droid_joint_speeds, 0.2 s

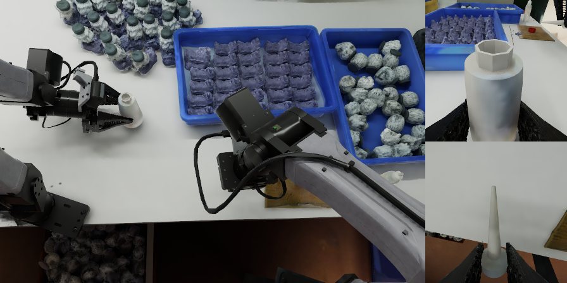R joints 53 95 68 -60 -7 25, 166 -55 86, -6 13 -99, 45 -88 -14, 24. L joints 17 98 26 -6 75 76, 249 212 56, 32 -92 -24, -94 -34 3, 45. Camera -3 -3 700, 36 2 -93, 30 -95 9

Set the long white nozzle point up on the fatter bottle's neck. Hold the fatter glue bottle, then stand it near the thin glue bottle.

[-0.05, -0.47, -0.20, 0.24, -0.17, -0.36, 1.00, -0.30, -0.15, -0.27, 0.73, -0.05, -0.62, 1.00]
